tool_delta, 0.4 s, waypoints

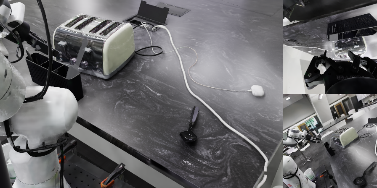R -306 519 943, 55 72 42, -61 1 79, 87. Camera 738, 0 60 80, 100 0 0

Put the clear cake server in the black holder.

R501498498498501500500
